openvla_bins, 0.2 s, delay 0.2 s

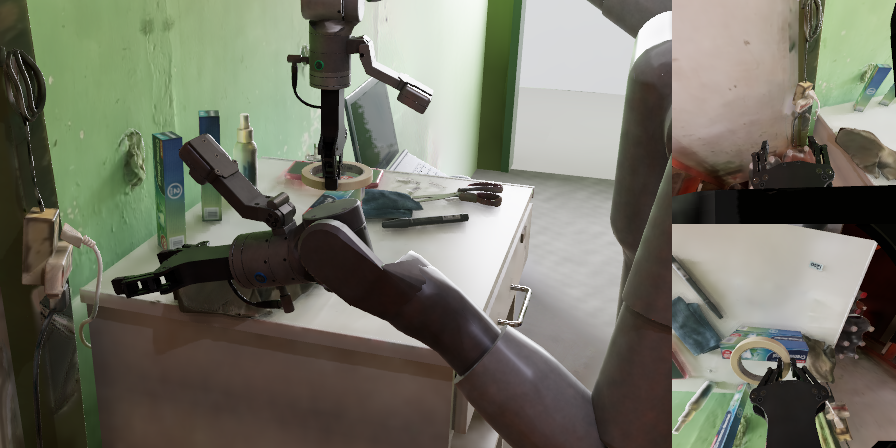R -4 -62 1291, 0 93 37, -17 37 -91, 15. L -211 52 998, -85 11 52, 46 -34 82, 72. Camera 572, 0 -93 -38

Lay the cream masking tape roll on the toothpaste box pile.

128 131 129 128 128 128 0 128 128 128 128 128 128 255
